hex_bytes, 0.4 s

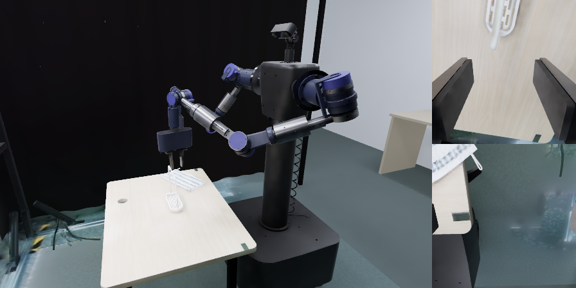R -244 570 1643, 1 100 0, -32 0 95, 90. L -183 510 1110, 1 100 -1, 84 0 54, 42. Camera 763, 0 34 94, 100 0 0

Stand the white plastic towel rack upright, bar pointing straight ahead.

80080080080080080000AA717EE7F77F68119D388A
